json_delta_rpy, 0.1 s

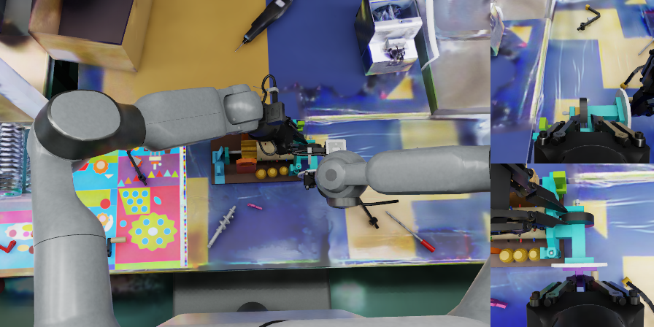R 374 -164 69, 19 2 -98, 1 -100 -2, 12. L 460 -140 101, -2 -61 -79, -100 1 2, 18. Camera 136 23 1135, 26 -1 -96, -3 -100 0

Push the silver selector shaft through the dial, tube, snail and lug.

{"right": {"position": {"x": 2.0, "y": 1.4, "z": 1.5}, "rotation": {"roll": 0.1, "pitch": -0.3, "yaw": 0.0}, "grip": 0.26}, "left": {"position": {"x": -5.9, "y": 12.8, "z": 6.2}, "rotation": {"roll": 0.6, "pitch": 0.5, "yaw": 1.3}, "grip": 0.33}}
